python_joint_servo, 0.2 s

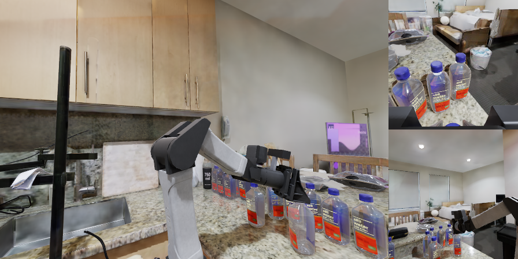R joints 9 83 52 13 35 10, 434 -24 165, 86 -44 -26, -46 -89 1, 27. Camera -128 -317 376, 48 87 6, 88 -48 -3
arm.servo_j([0.154, 1.457, 0.914, 0.229, 0.606, 0.172])
arm.gripper.move(0.027)

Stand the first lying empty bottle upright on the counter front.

arm.servo_j([0.152, 1.460, 0.915, 0.219, 0.603, 0.174])
arm.gripper.move(0.000)
